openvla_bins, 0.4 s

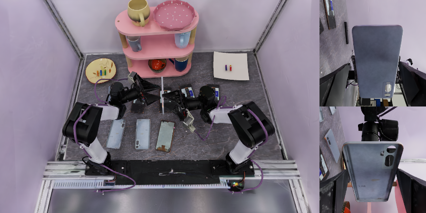R 26 -23 899, -99 16 -4, -4 -46 -89, 80. L -14 -70 933, 92 -35 17, -3 -50 -87, 85. Camera 989, -4 -46 -89

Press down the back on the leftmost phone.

128 128 128 128 128 128 201 130 129 128 128 128 128 255
